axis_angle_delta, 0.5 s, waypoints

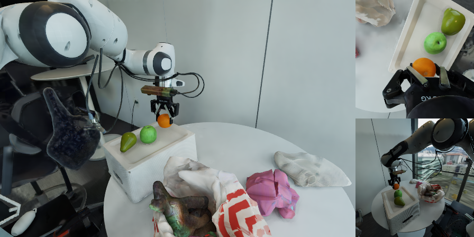R 656 220 225, -17 -1 -98, -33 94 5, 71. Camera 196 -383 596, 61 67 -43, 71 -70 -8

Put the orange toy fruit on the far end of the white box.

position: 0.6 1.1 -3.5; rotation: 0.93 0.18 -0.31 0.8; gripper: 3.1
